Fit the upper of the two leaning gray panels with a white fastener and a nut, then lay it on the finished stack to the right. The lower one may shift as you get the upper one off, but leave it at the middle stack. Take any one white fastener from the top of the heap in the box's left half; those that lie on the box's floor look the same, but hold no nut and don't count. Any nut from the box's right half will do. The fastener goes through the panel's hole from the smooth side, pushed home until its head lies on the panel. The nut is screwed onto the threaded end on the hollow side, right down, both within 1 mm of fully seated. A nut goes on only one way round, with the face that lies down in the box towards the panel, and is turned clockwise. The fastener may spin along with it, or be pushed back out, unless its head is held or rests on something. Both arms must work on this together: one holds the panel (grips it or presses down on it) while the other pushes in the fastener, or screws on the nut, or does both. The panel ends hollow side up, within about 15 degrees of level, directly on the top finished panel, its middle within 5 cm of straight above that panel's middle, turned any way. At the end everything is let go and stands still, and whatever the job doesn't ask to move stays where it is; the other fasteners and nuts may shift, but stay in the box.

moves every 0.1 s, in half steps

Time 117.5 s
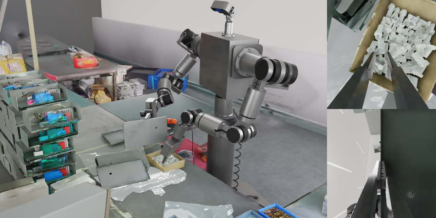C520 R474668679480497402504600496002e503648812 L498718654464591521550500587015e579655604

L500500500500500500485
L500500500500500500485
L500500500500500500485
L500488500
L500476500
L500474500e505506521
L500474500e507506526
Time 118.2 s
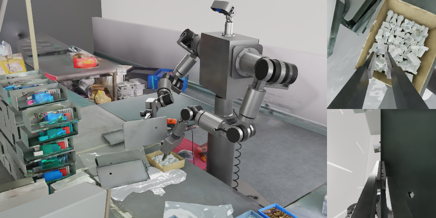C520 R474668679480497402504600496002e503648812 L498714654464591520551500586015e579655606

L502482501
L500492500
hold
hold
hold
L497498501500504500490e494496500
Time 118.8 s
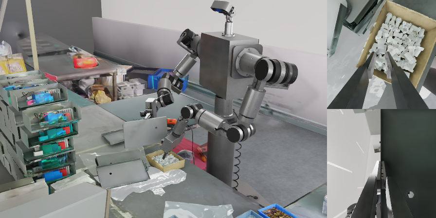C520 R474668679480497402504600496002e503648812 L499712654465591521551500586015e579655607

L493490508501512498490e482490496
L487478519503524499490e467480490
L480466525504534499490e456470486
L479454528506540500490e447462483
L479440535510544502490e443454481
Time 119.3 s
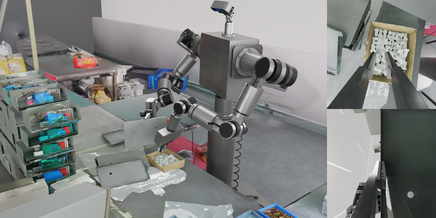C520 R474668679480497402504600496002e503648812 L495703661474590534575497567015e569648604

L478430537511546504490e443448481
L482426538512546507490e447446483
L487424536514540507490e454450485
L489430530512534507490e462454488
L492444523511526506490e470464493
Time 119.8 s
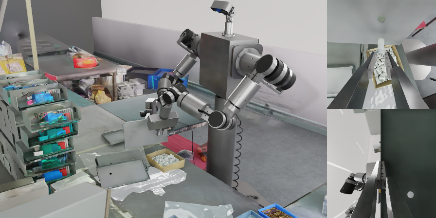C520 R474668679480497402504600496002e503648812 L492686669485585551594496535015e557636600

L495466513505514504490e485480495
L498486506e494492498
hold
hold
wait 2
L498502506e499500502
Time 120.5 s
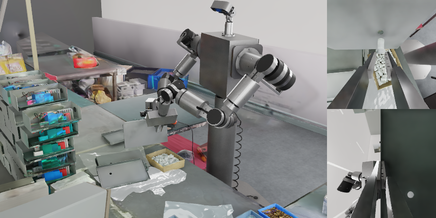C520 R474668679480497402504600496002e503648812 L491681671486583554596497529015e555633599

L496506516e497498509
L496506518e495496509
L497502508e497498503
hold
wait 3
L497498508e499498504
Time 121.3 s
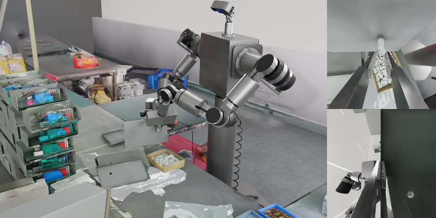C520 R474668679480497402504600496002e503648812 L490682674486583554596497529015e554633601

L492498521e491492514
L492498523e490490516
L496498511e495496507
hold
hold
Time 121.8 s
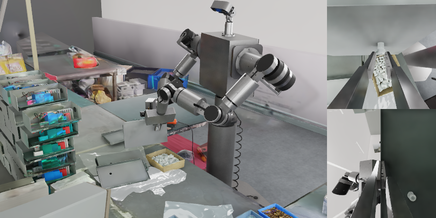C520 R474668680479497402504600496002e503648812 L489682677486583554596497529015e552631603

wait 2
L498500506e499498504
L495500515e495494509
L494500517e495492509
L497500509e497498503
hold
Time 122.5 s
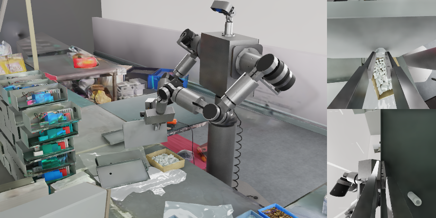C520 R474668680479497402505600496002e503648812 L488682680486583554596497529015e551630605

hold
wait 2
L502500501502500501514
L500500500500500500507
hold
hold
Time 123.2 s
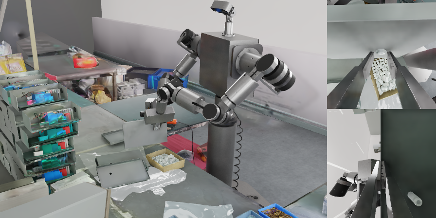C520 R474668680479497402504600496002e503648812 L488682680486583554596497529022e552630604

hold
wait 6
L504498484e505504485
L511492440503498499500e517508449
L521484395e529510410
L534476367e539504393
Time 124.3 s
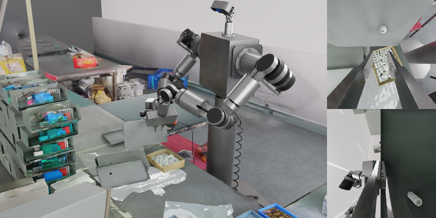C520 R474668680479497402504600496002e503648812 L491679664486583555596496529022e555631593

L539470363e547496389
L540470385e544490408
L529480427497500501500e529492443
L512494473e512496479
L502498494
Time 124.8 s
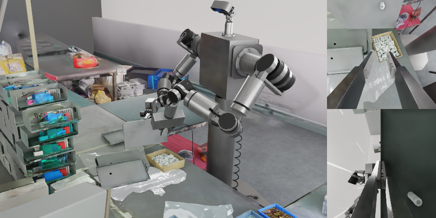C520 R474668680479497402504600496002e503648812 L498673644486583554595497530022e563630575

hold
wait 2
R501500498503498503499e496496501
R503502492510492508499e487490500
R505506491517486513499e476482502
R505510493525484520499e467474503
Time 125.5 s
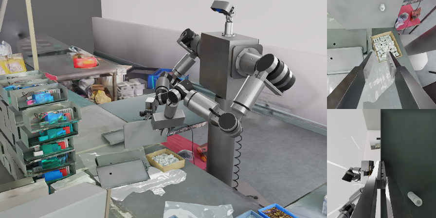C520 R475669678487505401497600506002e499645812 L498673644486583554595497530022e563630575

R498514499533482525499e460466505
R488518509537482526499e457460506
R476520519540484530499e457456506
R466518530543486528499e459454508
R454516539541490534499e461452507
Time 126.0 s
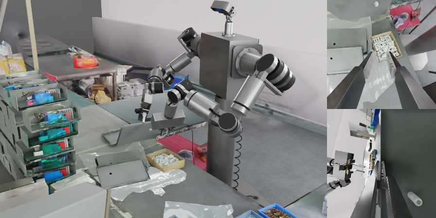C520 R469674683495539408469587539002e489635813 L498673644486583554595497530022e563630575

R452510544537496528499e467456509
R452504544531496526499e474464507
R459502536525498520499e482472504
R475500521516500510499e489482502
R488498509505500504499e496494501
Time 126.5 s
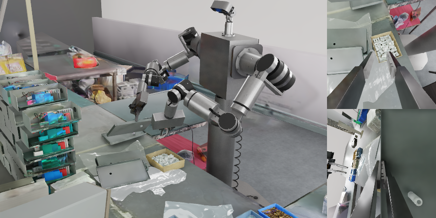C520 R460675692489557419455570555002e483627815 L498673644486583554595497530022e563630575

hold
hold
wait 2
R500514506506500502499e499500497
R496552528523498506499e496496492
R489590558543498511499e494492487
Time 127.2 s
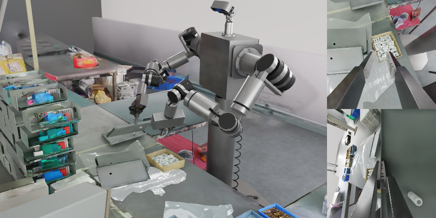C520 R459683697487567427452561564002e483626814 L498673644486583554595497530022e563630575

R479608586556500516499e491488484
R466608609563500521499e489486483
R455590622561500525499e489484483
R452564619555502524499e490486486
R456538597544504520499e494490487
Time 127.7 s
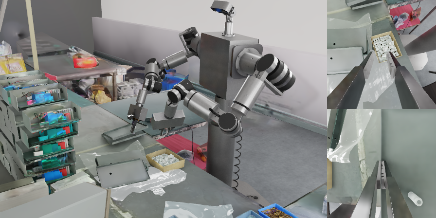C520 R449707727471591471446509584002e480623810 L498673644486583554595497530022e563630575

R469518561527502512499e497494490
R488504521509500503499e498498495
hold
hold
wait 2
R500512500e503506497
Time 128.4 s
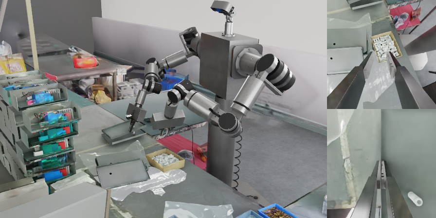C520 R447708732468592479446501584002e480622809 L498673644486583554595497530022e563630575

R502532501e509516493
R502534501e509516493
R502518501e504508495
hold
hold
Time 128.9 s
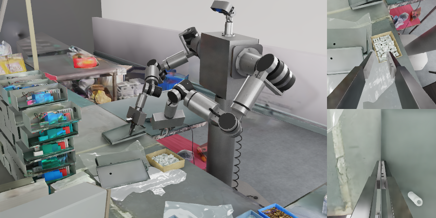C520 R447714732468592479447500585002e481625808 L498673644486583554595497530022e563630575

hold
hold
R500500500500500500523
R500500500500500500523
R500500500500500500507
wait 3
R503488503
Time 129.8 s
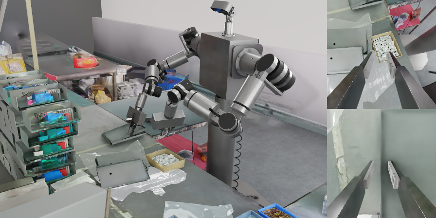C520 R447713732468592479446501584024e481625808 L498673644486583554595497530022e563630575

R509478505
R509476505
R508476507e508514514
R508474507e512518515
R512478507
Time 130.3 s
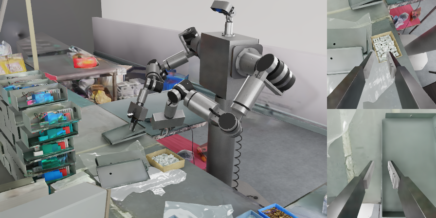C520 R449706733467592478446501584024e482625811 L498673644486583554595497530022e563630575

R505484504
R501494503
Re506510500
Re506510500
hold
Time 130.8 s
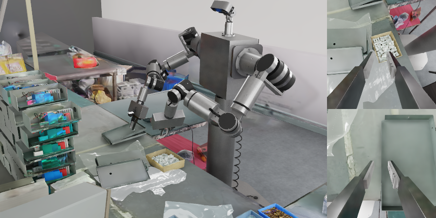C520 R449704734467592478446501584024e482626812 L498673644486583554595497530022e563630575

hold
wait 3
R509506486e501504485
R531518452502494501500e506512455
R563532408503486499500e516522416
R595536373501482498500e530526388
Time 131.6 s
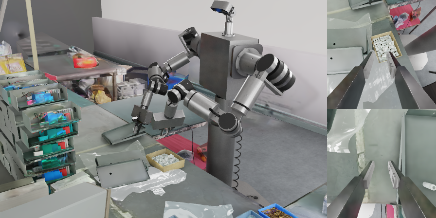C520 R459709720469592478441499581024e485629799 L498673644486583554595497530022e563630575

R618530352500478500500e547524372
R634518344497476503500e561518367
R638504350494476504500e571510377
R629490368494478504500e571500392
R604484402494484504500e561496420
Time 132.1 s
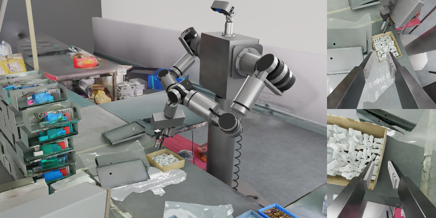C520 R492712682471590469426499567024e500632769 L498673644486583554595497530022e563630575

R564486440497490503500e538496454
R525494477e515498482
R506498496
hold
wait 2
R493516495e507504498
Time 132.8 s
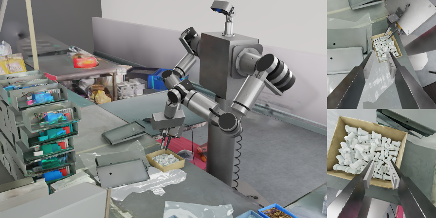C520 R497711677471590467424499565024e505632763 L498673644486583554595497530022e563630575

R479544488e521510490
R476548489e523510489
R491522495e510506495
hold
hold
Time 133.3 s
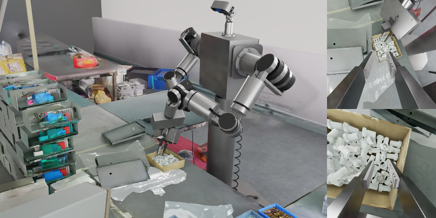C520 R493718675471590467424499565024e509633761 L498673644486583554595497530022e563630575

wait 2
R498506499e502502501
R493520502e506506500
R493522502e509506499
R497510501e504504499
R502516505e507504498
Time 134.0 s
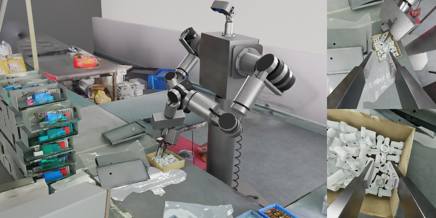C520 R493720675471590466424499565023e510634761 L498673644486583554595497530022e563630575

R504502501
hold
hold
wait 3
R498502499e500502500
R494502500e502502501
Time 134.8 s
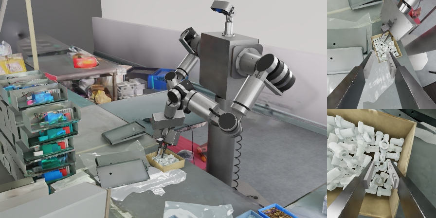C520 R492721675471590467424499565023e510634761 L498673644486583554595497530022e563630575

R494500500e499502502
Re499500502
hold
hold
hold
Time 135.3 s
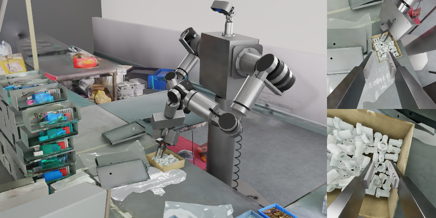C520 R492721675471590467424499565023e510634761 L498673644486583554595497530022e563630575

hold
hold
hold
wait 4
R486488491493500506500e495502509
R467462473482498515500e484506520
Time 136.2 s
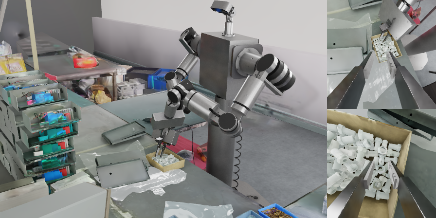C520 R490719673468587463424499565023e510635762 L498673644486583554595497530022e563630575

R466458471479498516500e484506522
R483480487491498507500e492504510
R496496499
hold
hold
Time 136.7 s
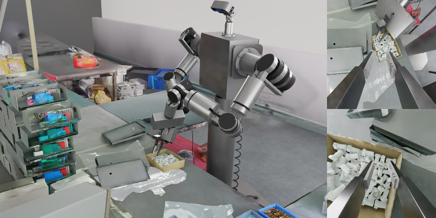C520 R486714671464583457423500564023e508635764 L498673644486583554595497530022e563630575

hold
R501510498e508502496
R500526494e519504488
R498526493e520504486
R501512496e511502493
hold
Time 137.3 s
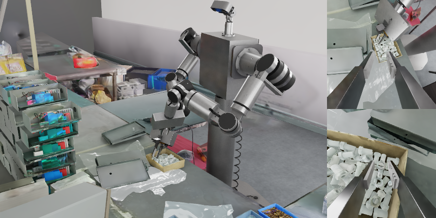C520 R486719670464583457423500564023e511636763 L498673644486583554595497530022e563630575

hold
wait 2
R499504497e506500496
R496512494e512500490
R498514495e512500490
R501506496e507500494
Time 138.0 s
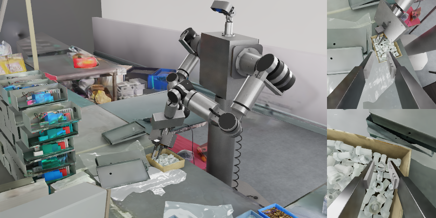C520 R485721669464583457423500564023e513636761 L498673644486583554595497530022e563630575

R501502498
hold
hold
hold
R500500500500500500476
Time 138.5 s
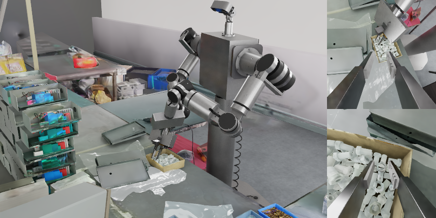C520 R485721669464583457423500564023e513636761 L498673644486583554595497530022e563630575

R500500500500500500476
R500500500500500500482
R499500502500500500482
R500500500500500500482
hold
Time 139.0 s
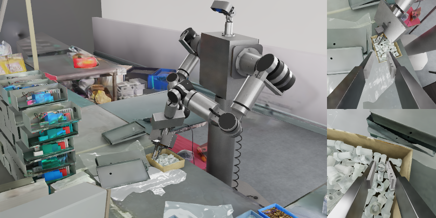C520 R485721669464583457423500564018e513636761 L498673644486583554595497530022e563630575

hold
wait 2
R501490503e492500505
R503468510e472496518
R502446513e461494524
R496452511e469494521
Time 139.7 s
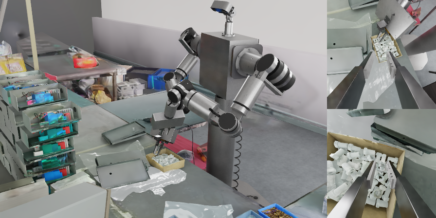C520 R487714671465583457423500564018e508636764 L498673644486583554595497530022e563630575

R496480505e486496508
R499496502
R500500500
hold
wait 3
R490498505500506500490e499502502
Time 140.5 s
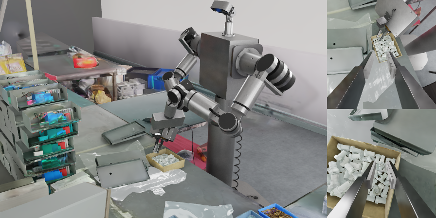C520 R486712671464583458424500564018e507635766 L498673644486583554595497530022e563630575

R464490523500522500490e500504506
R434484546501540498490e498508512
R409482573501556496490e498510516
R398482605501570496490e497514520
R400484634503580497490e498516523
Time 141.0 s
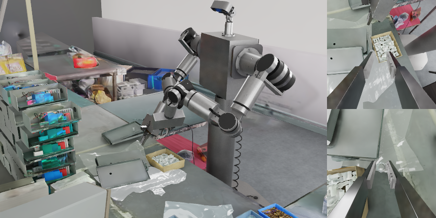C520 R464707691450584481465501594018e506638769 L498673644486583554595497530022e563630575

R413490658508586496490e501516522
R435496672508588495490e503518520
R460498675511584493490e504518523
R483500664513574494490e503516520
R502500641512564496490e504514518
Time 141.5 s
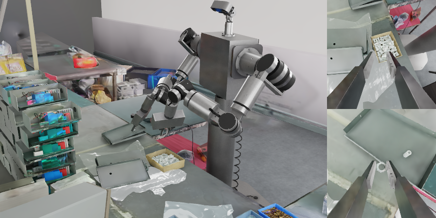C520 R452706736457586528541491591018e507642775 L498673644486583554595497530022e563630575

R510500606512548496490e504510512
R508500558508526496490e502506505
R503500520503510499490e501504503
hold
hold
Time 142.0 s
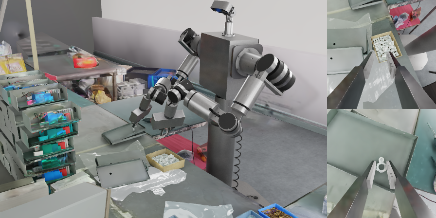C520 R453706748464585539557486581018e507643777 L498673644486583554595497530022e563630575

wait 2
R492504504e498500506
R477508511e491498507
R474508512e488496509
R487504506e493500506
hold
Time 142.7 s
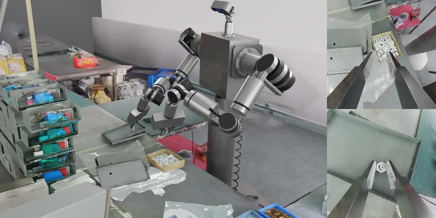C520 R449708750465585539557486581018e506643777 L498673644486583554595497530022e563630575

hold
hold
hold
Re501502504
R499500502e501502504
Re501502504
Re501502504
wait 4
R503508503e502504505
R506520507e507510509
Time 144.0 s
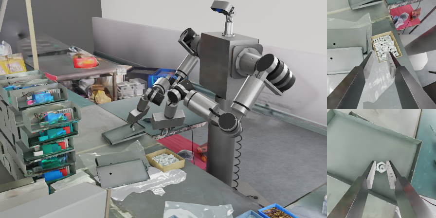C520 R449708750465585539557487581018e506643778 L498673644486583554595497530022e563630575

R506522507e507508509
R503512503e502504505
hold
hold
hold
hold
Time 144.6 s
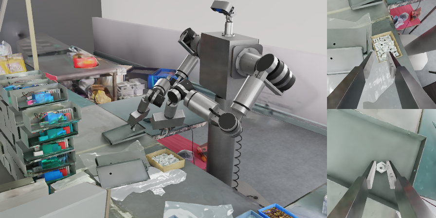C520 R450711751464585539557487581018e506644778 L498673644486583554595497530022e563630575

R500500500500500500514
R500500500500500500511
hold
hold
hold
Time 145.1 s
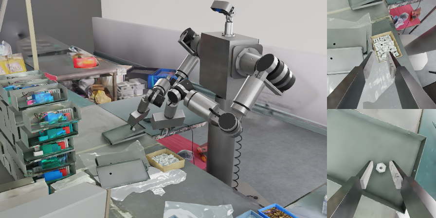C520 R450711751464585539557487581029e506644778 L498673644486583554595497530022e563630575

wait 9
R500498500496502499500e499500502
R497496501492508493500e496498501
R496496501486516486500e492494493
R496496499481520482500e490492492
R504498495480520480500e492492493
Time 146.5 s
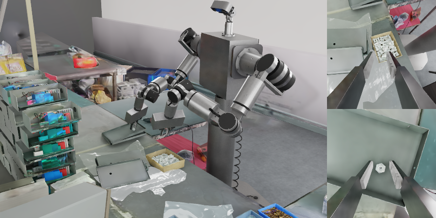C520 R450711751479592532565489575029e505643778 L498673644486583554595497530022e563630575

R507500492481516482500e494494493
R505500493487510489500e497496497
R501500496495504496500e499498497
hold
hold
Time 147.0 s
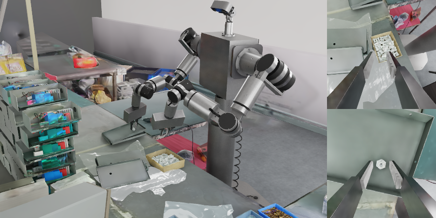C520 R451711750487596527569489572029e504642777 L498673644486583554595497530022e563630575

hold
hold
R499498502499504497500e498498499
R496498505492510493500e492494499
R496498505486516486500e487492500
R499500504482522480500e482486496
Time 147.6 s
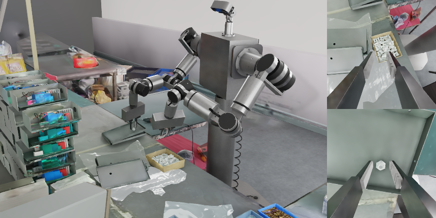C520 R450711751497598520574489566029e502641777 L498673644486583554595497530022e563630575

R504500495480520480500e482486496
R508500490481516482500e484488496
R507500492489510490500e491492497
R504498495496504494500e495494496
hold
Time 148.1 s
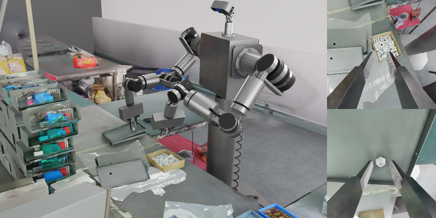C520 R451711750509599509579488560029e500639776 L498673644486583554595497530022e563630575

hold
hold
hold
R498504499e500500500
R496510501e498498499
R497510501e500500500
